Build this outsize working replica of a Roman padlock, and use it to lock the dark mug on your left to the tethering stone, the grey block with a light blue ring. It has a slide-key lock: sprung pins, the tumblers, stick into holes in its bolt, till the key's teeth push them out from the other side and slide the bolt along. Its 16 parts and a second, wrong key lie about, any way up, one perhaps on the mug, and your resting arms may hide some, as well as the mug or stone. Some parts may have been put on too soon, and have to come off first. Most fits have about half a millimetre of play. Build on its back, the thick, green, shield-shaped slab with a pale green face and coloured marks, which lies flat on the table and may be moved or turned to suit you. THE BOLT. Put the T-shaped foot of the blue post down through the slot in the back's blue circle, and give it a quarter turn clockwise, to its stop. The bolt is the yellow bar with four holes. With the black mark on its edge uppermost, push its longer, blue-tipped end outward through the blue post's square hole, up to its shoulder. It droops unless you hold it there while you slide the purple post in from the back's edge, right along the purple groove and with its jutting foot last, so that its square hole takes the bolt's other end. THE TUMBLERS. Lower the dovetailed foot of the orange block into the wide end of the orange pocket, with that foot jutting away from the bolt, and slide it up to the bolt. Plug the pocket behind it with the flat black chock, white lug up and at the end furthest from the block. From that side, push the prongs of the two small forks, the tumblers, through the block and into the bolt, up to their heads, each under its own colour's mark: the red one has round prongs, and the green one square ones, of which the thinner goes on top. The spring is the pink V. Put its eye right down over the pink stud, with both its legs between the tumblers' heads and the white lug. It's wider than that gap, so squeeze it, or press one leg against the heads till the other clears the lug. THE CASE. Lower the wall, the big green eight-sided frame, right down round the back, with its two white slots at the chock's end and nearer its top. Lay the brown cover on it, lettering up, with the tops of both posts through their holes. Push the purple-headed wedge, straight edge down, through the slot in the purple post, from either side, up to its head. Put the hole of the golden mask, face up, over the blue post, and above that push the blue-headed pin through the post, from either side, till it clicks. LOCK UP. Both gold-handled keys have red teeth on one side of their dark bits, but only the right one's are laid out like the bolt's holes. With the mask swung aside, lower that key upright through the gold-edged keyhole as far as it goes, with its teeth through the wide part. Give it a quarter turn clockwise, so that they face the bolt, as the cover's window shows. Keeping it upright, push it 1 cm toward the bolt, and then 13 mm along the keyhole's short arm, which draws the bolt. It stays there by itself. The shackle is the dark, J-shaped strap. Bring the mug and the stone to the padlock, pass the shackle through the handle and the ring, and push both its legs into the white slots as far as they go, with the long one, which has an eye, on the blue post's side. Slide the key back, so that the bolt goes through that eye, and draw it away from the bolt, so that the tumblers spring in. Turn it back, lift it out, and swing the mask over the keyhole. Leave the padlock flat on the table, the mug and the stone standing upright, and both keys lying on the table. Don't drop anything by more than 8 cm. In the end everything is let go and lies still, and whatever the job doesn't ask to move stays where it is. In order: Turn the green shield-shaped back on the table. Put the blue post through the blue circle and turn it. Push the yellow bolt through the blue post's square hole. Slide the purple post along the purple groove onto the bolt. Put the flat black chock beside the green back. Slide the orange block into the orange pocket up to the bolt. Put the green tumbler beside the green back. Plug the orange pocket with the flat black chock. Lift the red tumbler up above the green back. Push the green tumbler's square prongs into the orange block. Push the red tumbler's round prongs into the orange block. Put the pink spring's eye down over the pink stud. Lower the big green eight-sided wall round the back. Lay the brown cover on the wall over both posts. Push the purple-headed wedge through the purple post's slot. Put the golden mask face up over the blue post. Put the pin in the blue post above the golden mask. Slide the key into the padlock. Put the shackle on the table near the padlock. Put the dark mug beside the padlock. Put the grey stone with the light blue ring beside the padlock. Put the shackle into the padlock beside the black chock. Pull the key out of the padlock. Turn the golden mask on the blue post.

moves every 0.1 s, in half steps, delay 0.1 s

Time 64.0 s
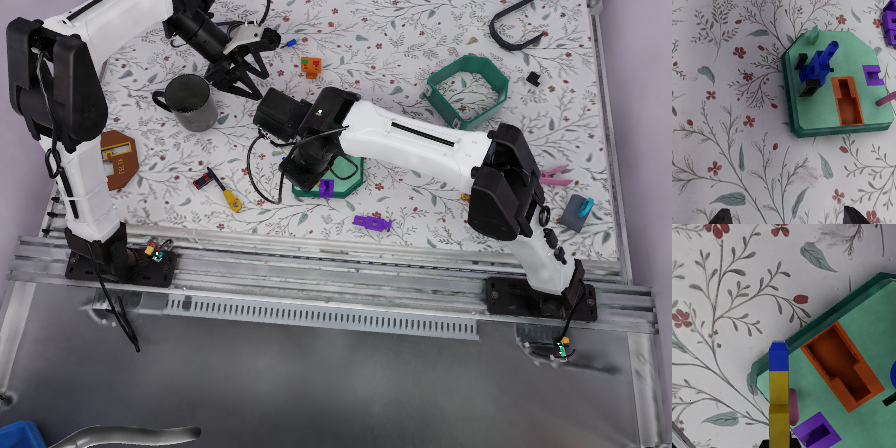C571 R484694345482597514567501575008 L463683383565572476485481403053

R552462573502560498492 L472476464508496504484
R550466567504556498492 L462468438512496505488
R548474561504552498492 L460450430522494505500
R547482553502546496492 L462446436528494504500
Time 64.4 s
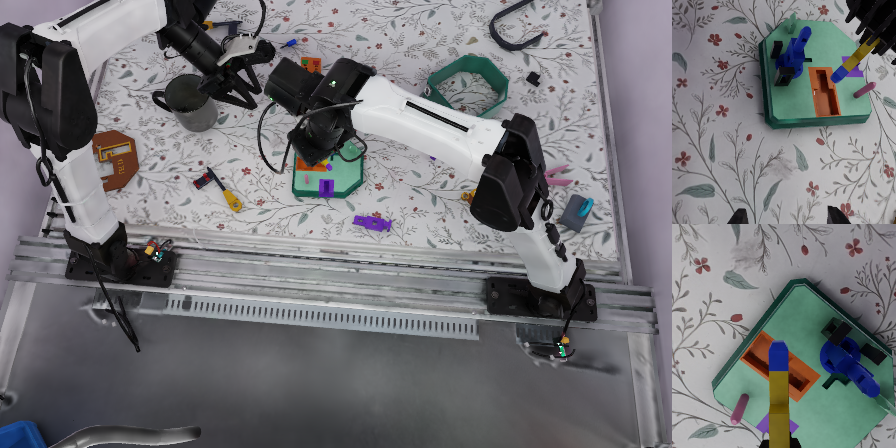C571 R490689354486597518583502556008 L458681373564573475485480403037

R543482552502544496492 L486470435526492506500
R543480552504544496492 L508496437525490509500
R545480553504544496492 L528516434523490511500
R549482549504542496492 L547518441522488507500
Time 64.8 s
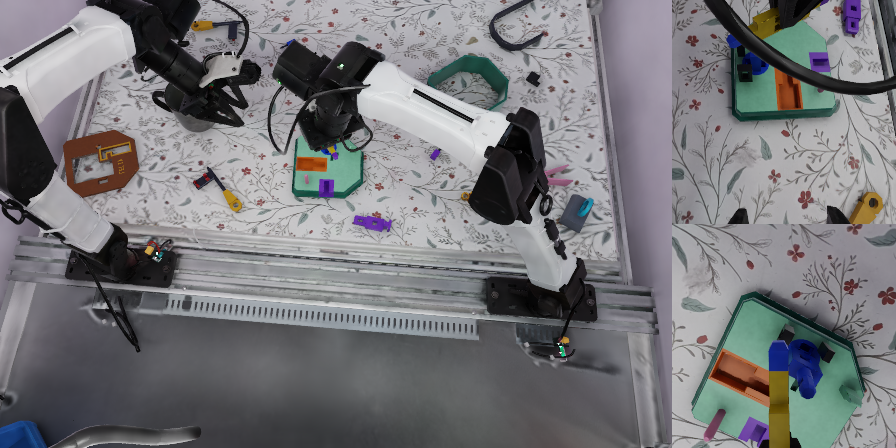C571 R494688359490597520592501540008 L457678359562577482487487402037

R549482549506542496492 L556512457522486501500
R551484549506542496492 L562508466522482497500
R538484540506532498492 L547502489518482495500
R538488540506532498492 L551500489517482491500
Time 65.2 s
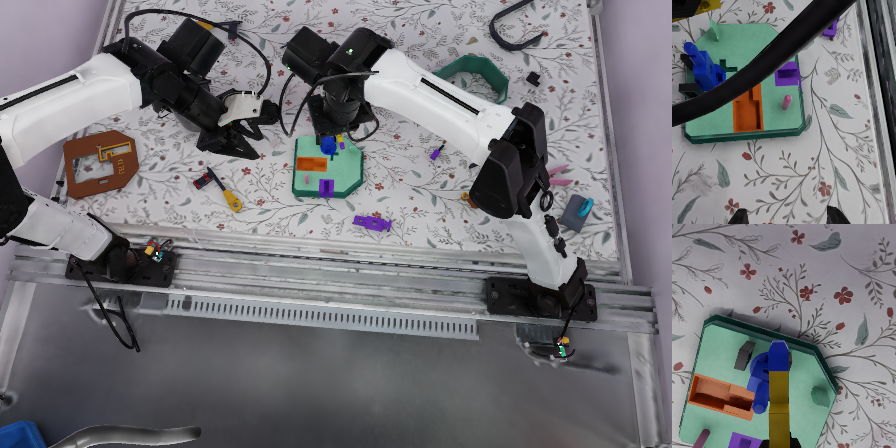C571 R499686364493597522597501524008 L465682347560579486488492401037

R540490540506534498492 L555496485515482487500
R545492543506538498492 L566500468515484485500
R540492540506530496492 L555492479515488485500
R538498538506528496492 L561492486513488483500
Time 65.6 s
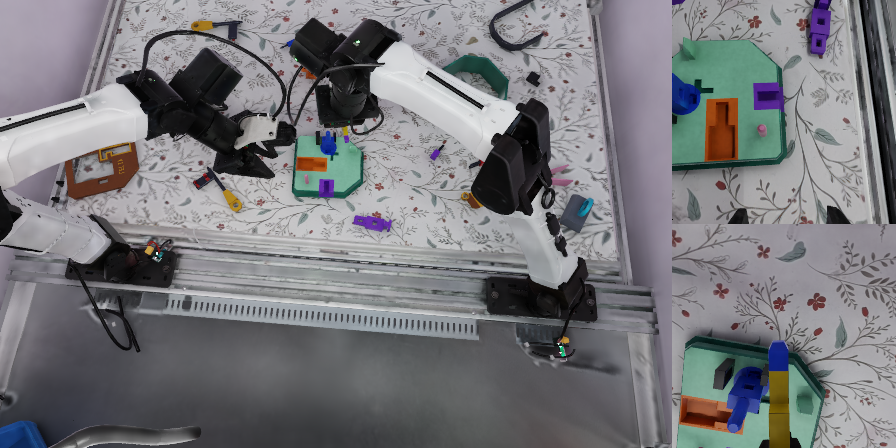C571 R502686368496597523599502511008 L472685339562577488489494401037

R536504536506528496492 L566494490513490481500
R538510534506530498492 L577500477511492479500
R536508530506524496492 L563498482511496483500
R531508524506518496492 L568506494509498485500
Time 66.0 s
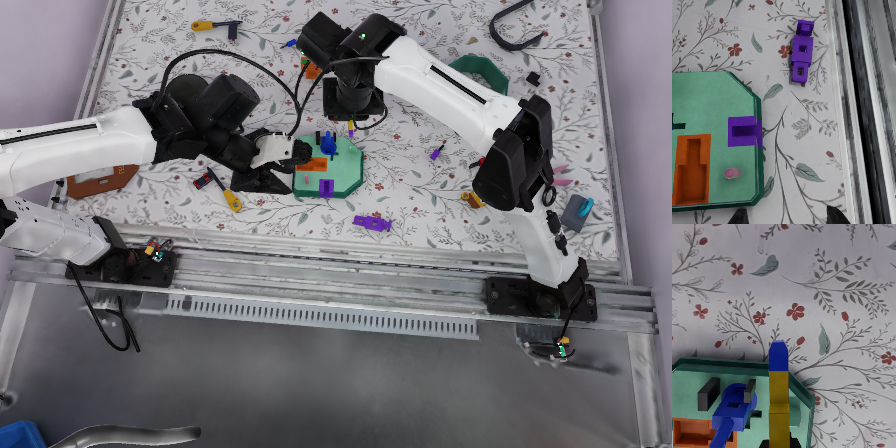C571 R506688370499597523600501502008 L480686332566574488488495401037

R521498521508512498492 L574518504509502487500
R517496517506508498492 L588532497507508490500
R515492517506508498492 L594534490509510489500
R515490517508506498492 L592520497511510485500
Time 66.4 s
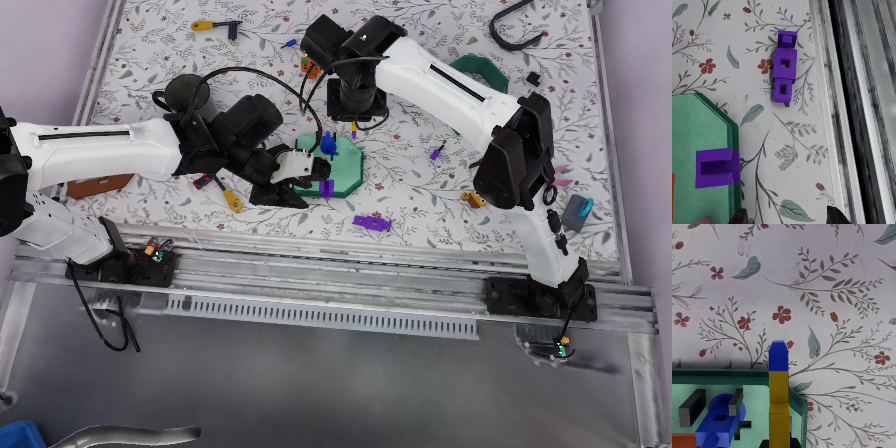C571 R507689371500597523600500499008 L487695328564575483483492402037

R513490517506506498492 L588502505515506481500
R511490513506504500492 L583490511515504481500
R506490508 L567482514515500481500
R502492502 L559484517513498483500
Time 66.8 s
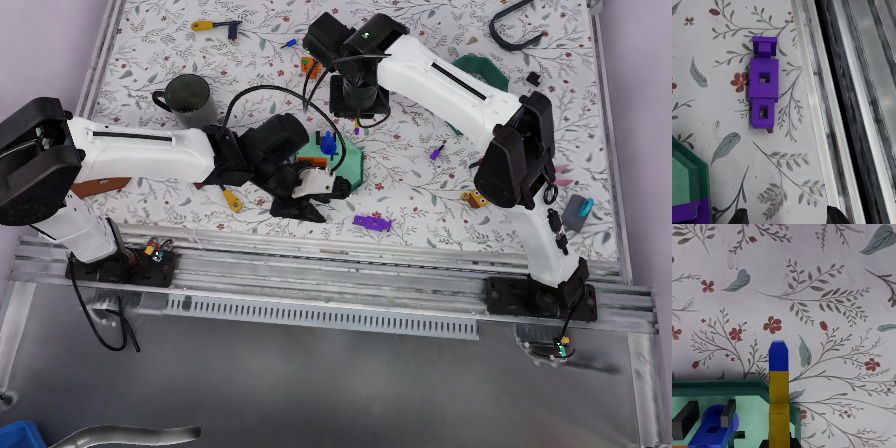C571 R508689373502597525600499496008 L495700325564574480477493403037

R498492498 L553486519513496485500
R498492496 L551490519511496485500
R498490496 L551490517511496487500
R498490496 L549486517511496485500
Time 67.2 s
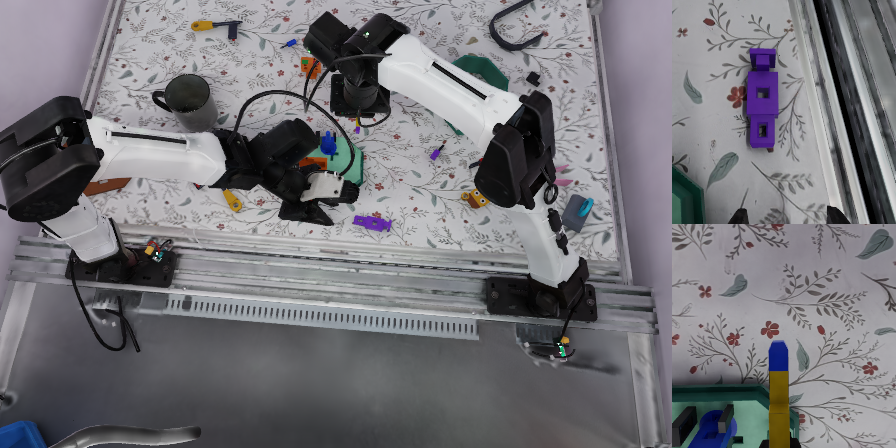C571 R509689373502597526600499496008 L497702325564574480477494403037

R498492496 L549484517511494485500
R498492496 L547484517511494485500
R498496498 L545484519511494487500
L541480520511494487500
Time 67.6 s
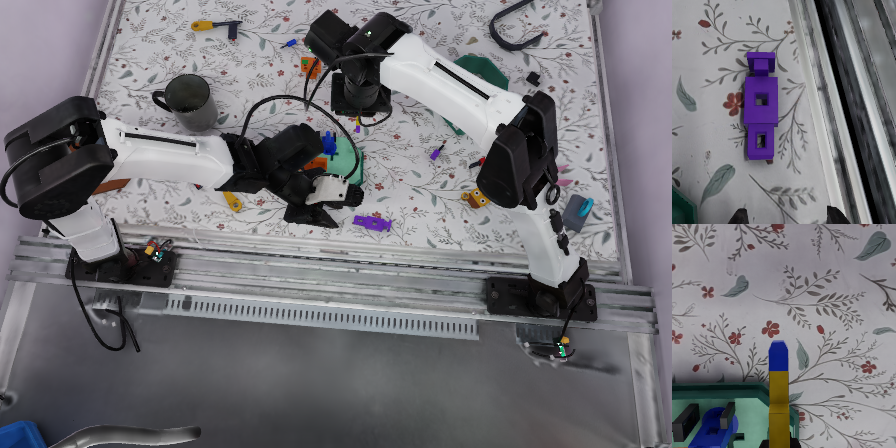C571 R509687373501596526600500496008 L499704324565574480477494403037

R498502498 L539474522511494487500
R498504498 L535472520511496485500
R498504498 L533474520511496487500
R498504498 L531474518509496487500
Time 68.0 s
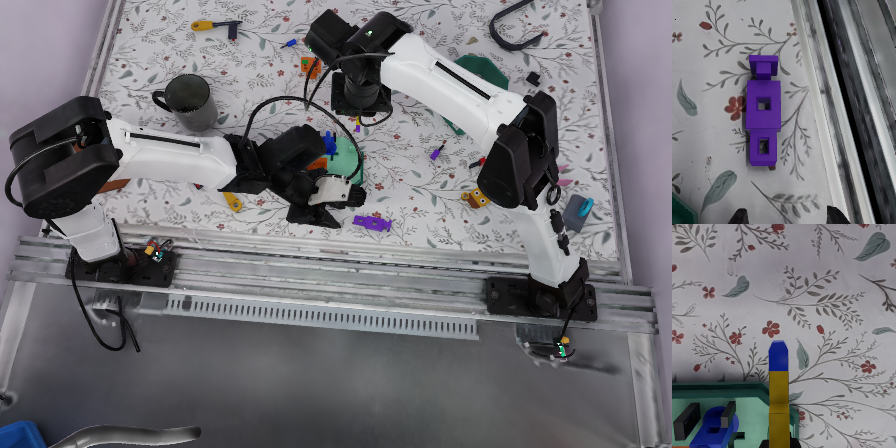C571 R509687373501596526600500496008 L500704325565573480477495403037

L531476518509496487500
L529478516509496489500
L519486511506496492500
L508494506
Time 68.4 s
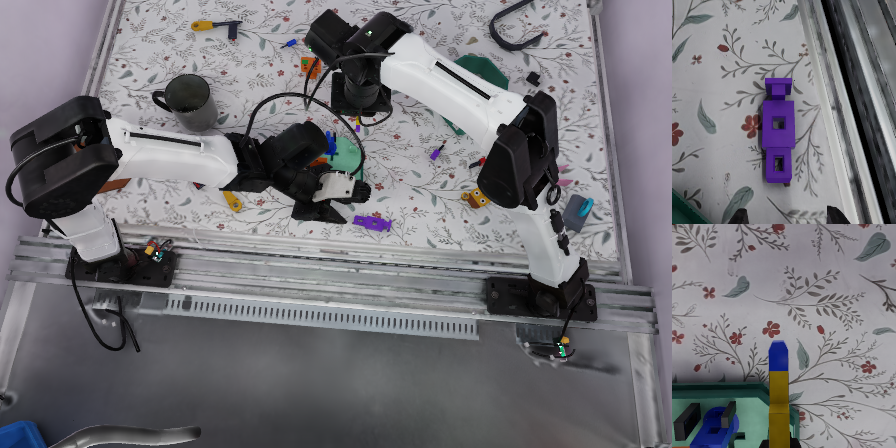C571 R509687373501596526600500496008 L504701327569571484478499402037

hold
hold
L496504498
L496504498
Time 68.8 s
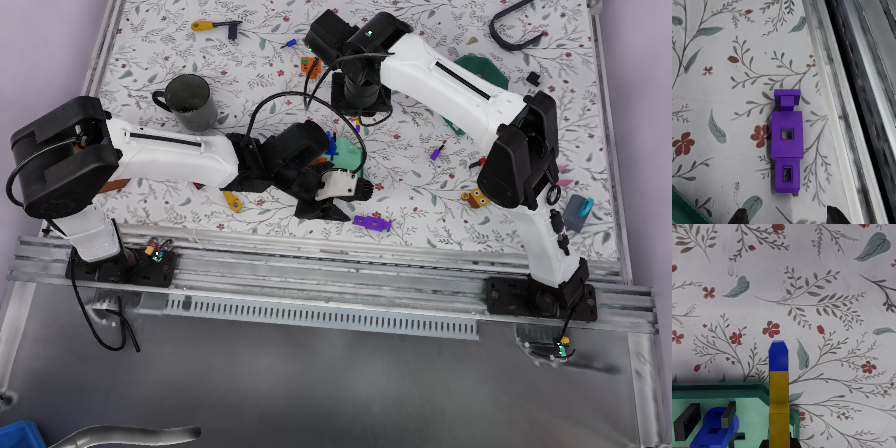C571 R509688373501597526600500496008 L505701327570570485479500402037

L496504498
L496504498
L496504498
L496504498
L496504498
L496504498
L496504498
L496504498
L496504498
L496504498
L498504498
L498504498
L506512498
L514520495
L516522495
L522514495
L528502498504500496500
L530496500506500494500
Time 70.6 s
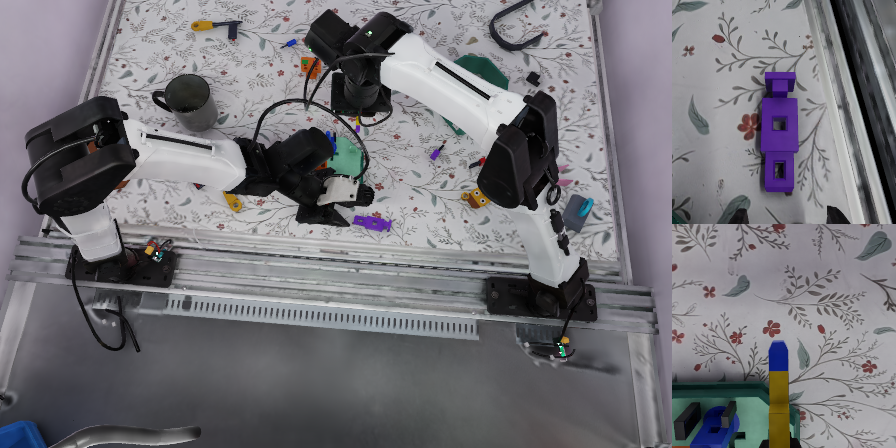C571 R509688373501597526600500496008 L505706326567572483478497402037

L532496502506500494500
L534490506506500492500
L537484508505498490500
L537482508505498490500
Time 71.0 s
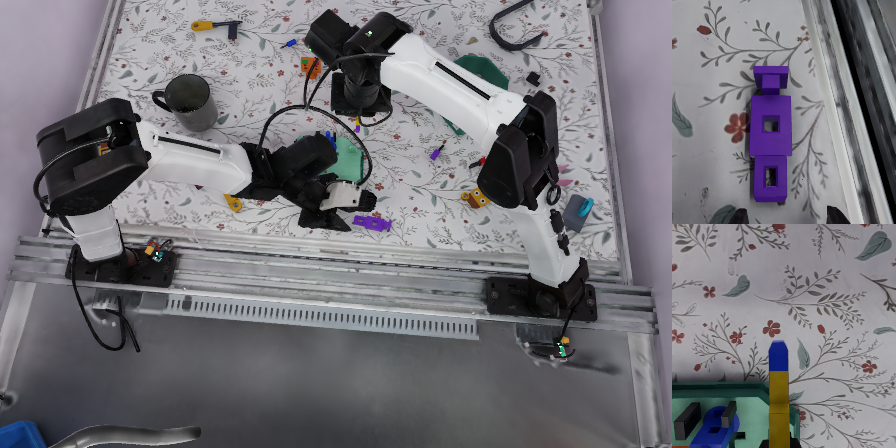C571 R509688373501597526600500496008 L505709325566573482478496403037

L533480508505498490500
L531478508505500490500
L527476508506498492500
L525476509506498492500
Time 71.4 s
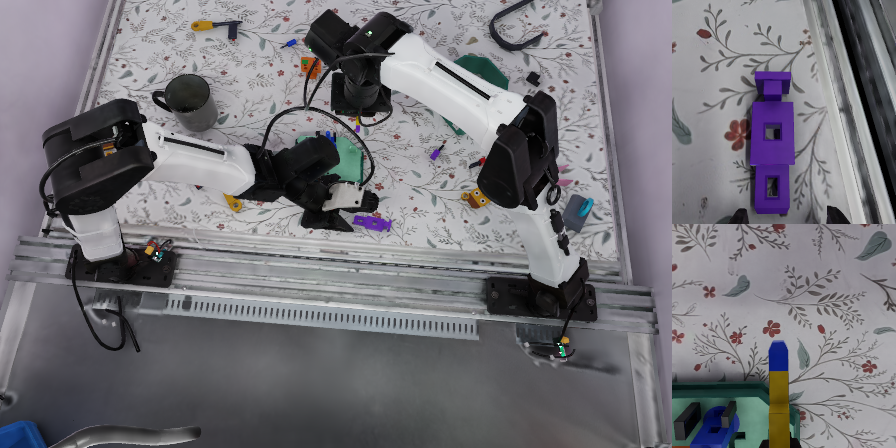C571 R509688373501597526600500496008 L506710325566573482478497403037

L525476509506498492500
L525478509506500492500
L522480507506500492500
L514486505504500494500
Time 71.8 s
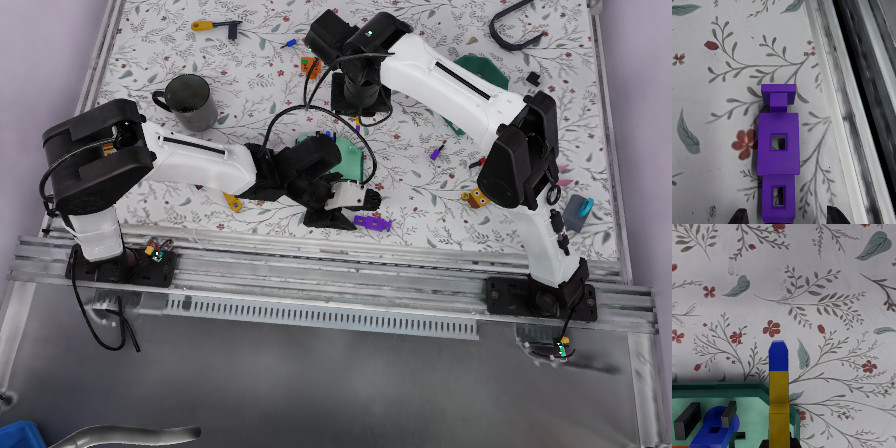C571 R509688373501597526600500496008 L509707326568571484478499402037

L504496502
hold
hold
hold
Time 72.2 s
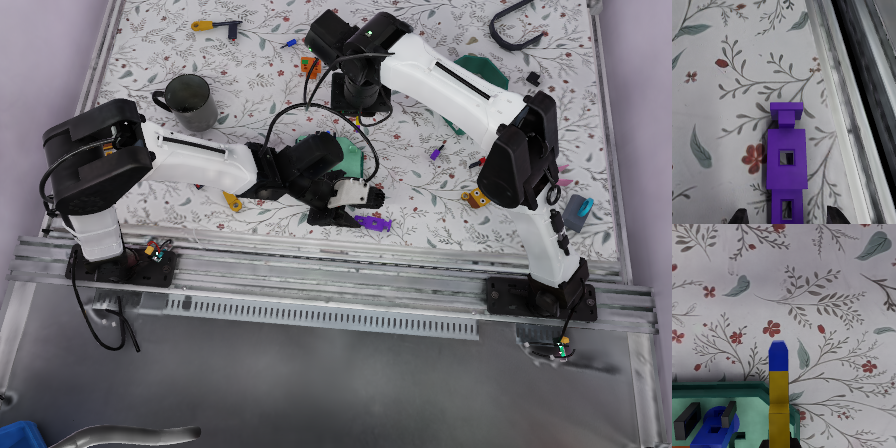C571 R509688373501597526600500496008 L510707326569570485478500402037

L504508498
L510512497
L514518495
L518516497
L514508499
L516504501
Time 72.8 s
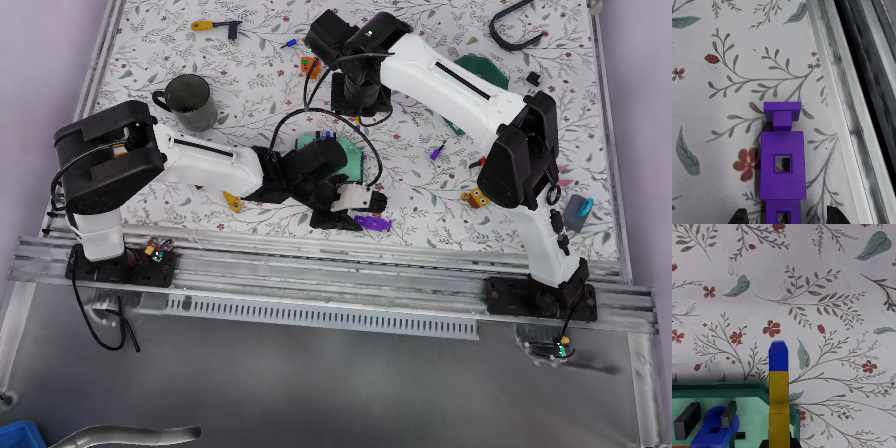C571 R509688373501597526600500496008 L511710325568571484478500403037

L516504501
L516504499
L514508497
L514508497
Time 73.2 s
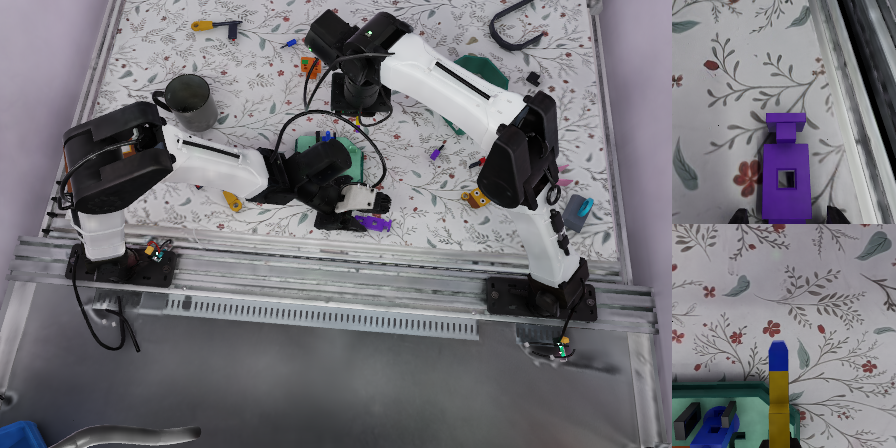C571 R509688373501597526600500496008 L513711325569571484478500403037

L514508499
L510504499
L506500502
L504498502
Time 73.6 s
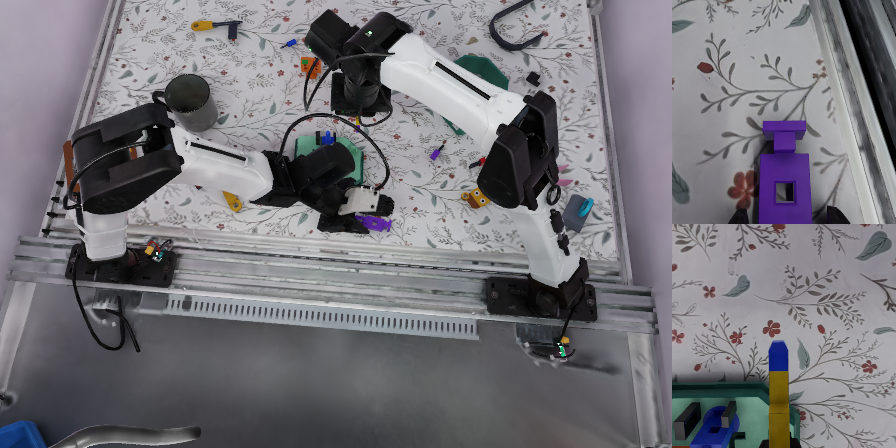C571 R509688373501597526600500496008 L514712325569571484478500403037

hold
hold
hold
hold
hold
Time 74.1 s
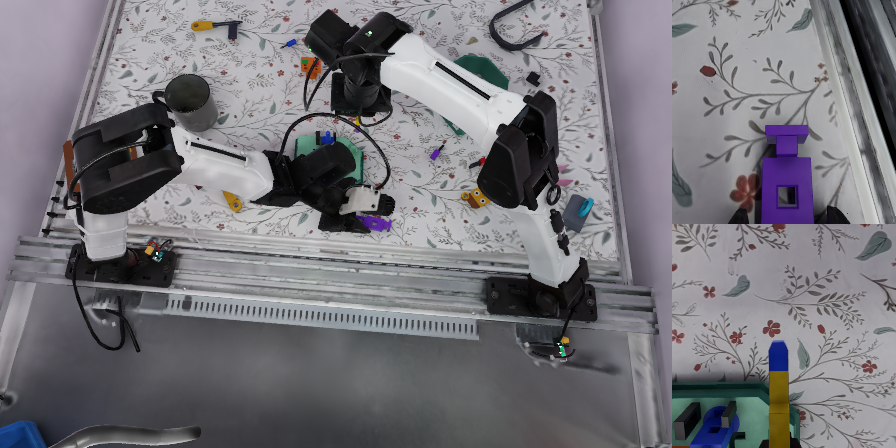C571 R509688373501597526600500496008 L515712325569570485478500402037

hold
L500500500500500500463
L500500500500500500463
L500500500500500500477
L500500500500500500477
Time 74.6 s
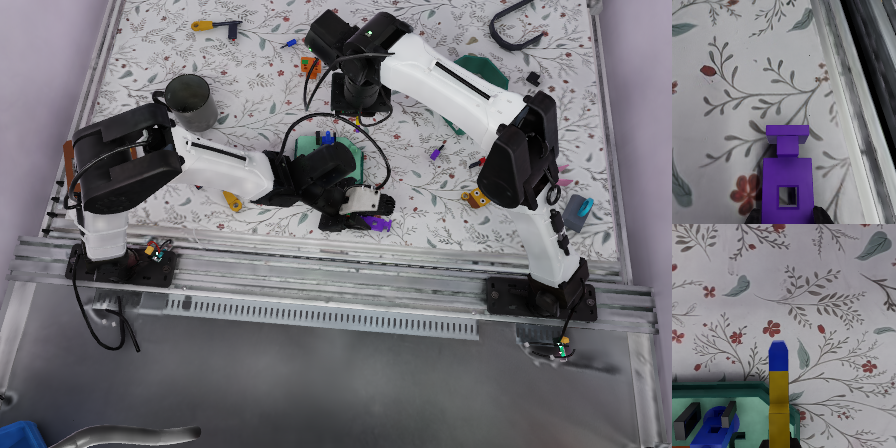C571 R509688373501597526600500496008 L515712325569571485478500402024

L500500500500500500477
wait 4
L500486500
L500472500
L498458498508502506490
L494446494517506513490
L488448493529512518490
L481450491539516524490
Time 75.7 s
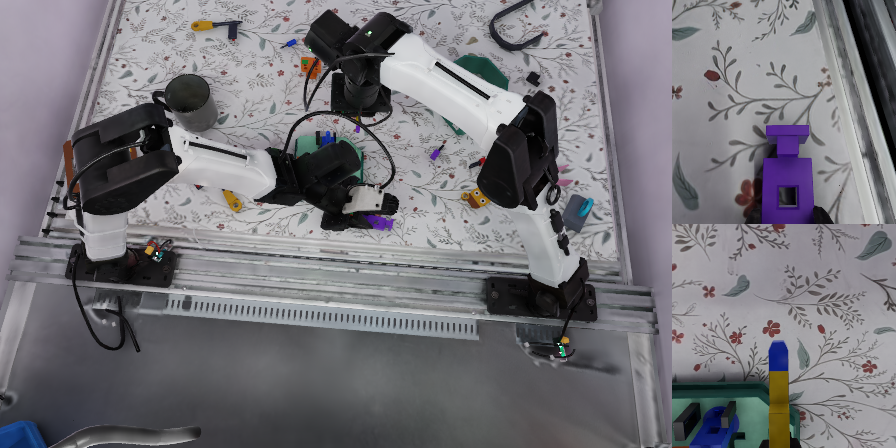C571 R509688373501597526600500496008 L516709324566574487477503403024

L470464494546520527490
L460480496546520533490
L452484501546522535490
L450480503548524535490
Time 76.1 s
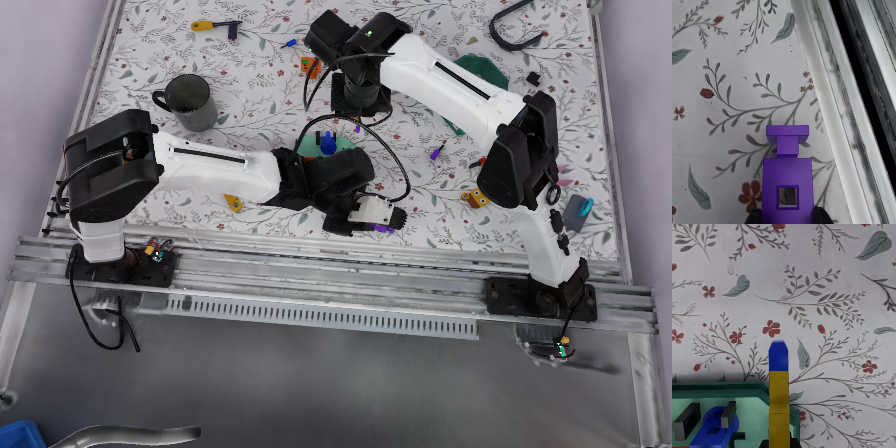C571 R509688373501597526600500496008 L515706322554584498465520408024

L450474505548526535490
L450472505548528535490
L448470505546528535490
L446470507546528535490
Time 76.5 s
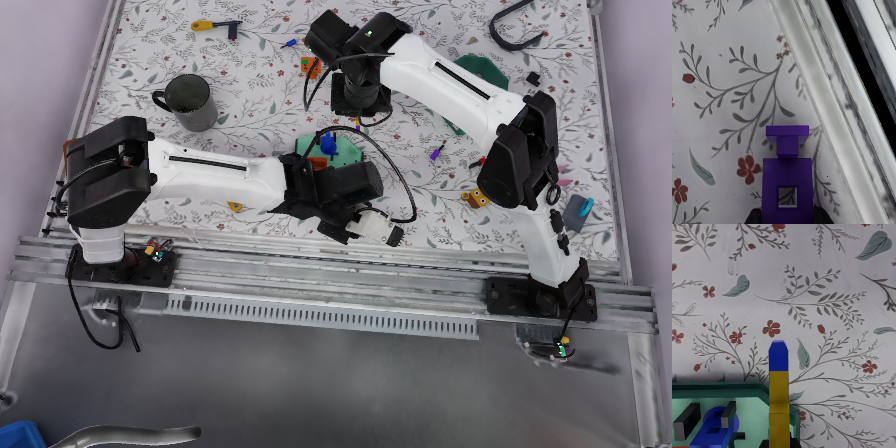C571 R509688373501597526600500496008 L512705322544590509453531418024

L442472509544530537490
L442474509544530537490
R487500483 L445474511542530538490
R474500463 L443476511542532540490
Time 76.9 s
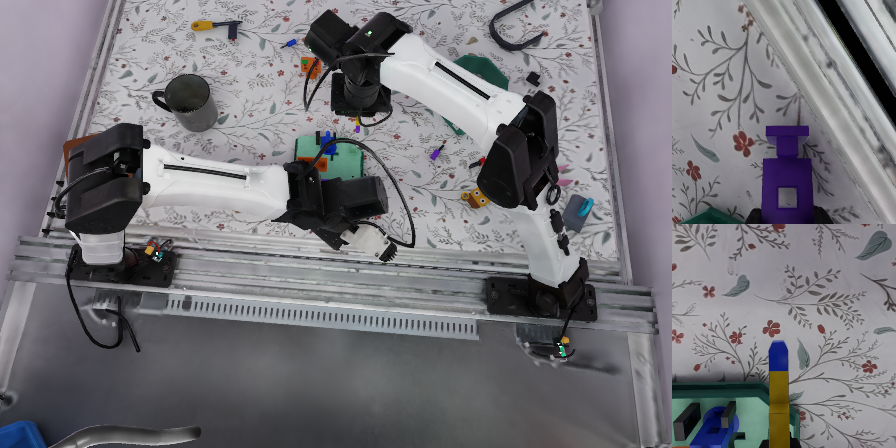C571 R509688373501597526600500496008 L507703321533592521438537431024

R460502440 L445478511540530538490
R449502419 L447482511538528538490
R455500423 L451488513534524534490
R462496426 L455488513532524532490
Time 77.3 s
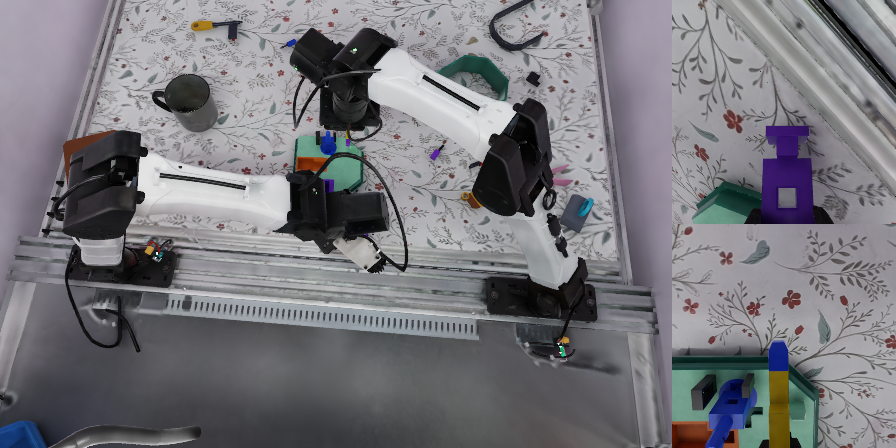C571 R501689363500597525600500499008 L503701321524592532425538447024

R470496430502506500492 L457492515530522534490
R474496429502506500492 L457492515528522534490
R474506429504506500492 L457494513532524536490
R476516431506504500492 L455496513534526540490
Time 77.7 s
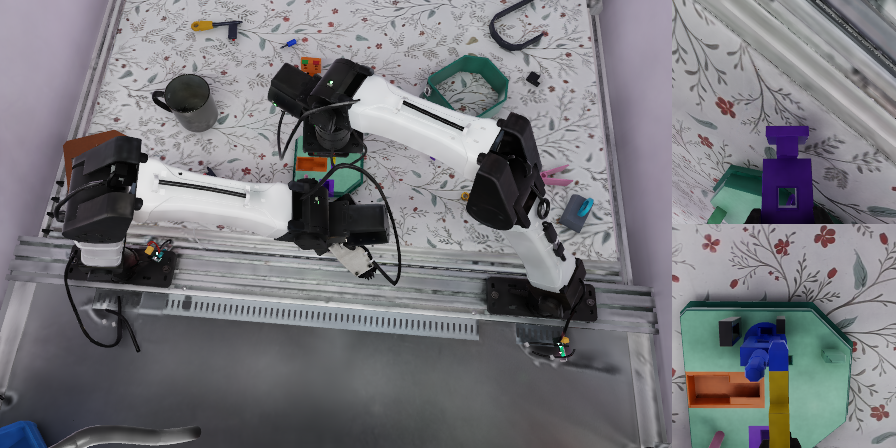C571 R495693352502597523600499499008 L501699322520590540417537459024

R485512453508506502492 L457498513530522536490
R484514473508504506492 L457496513530524538490
R488510495511506509492 L457492517530524538490
R492504504511506509492 L461490516528522536490
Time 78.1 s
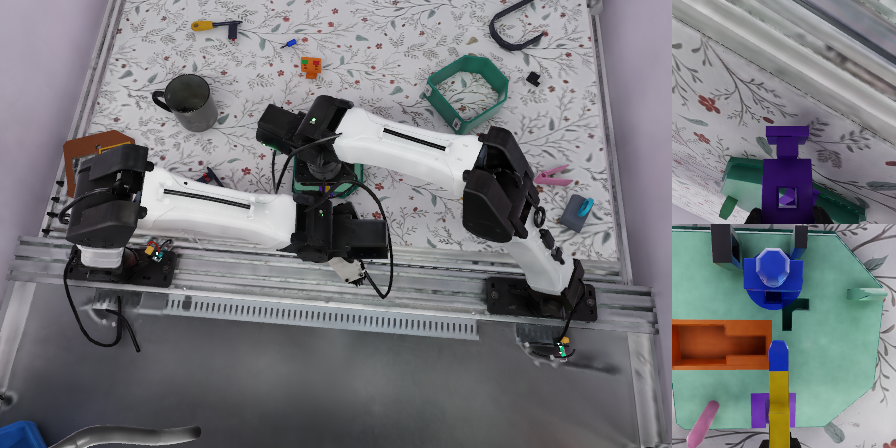C571 R494701344505598521600496498008 L499699321514586548409531472024

R493502512511504509492 L461488514530524538490
R493492518511504509492 L461488514530524538490
R493490520510502507492 L461488514530522538490
R495488520510502507492 L463486514530522538490
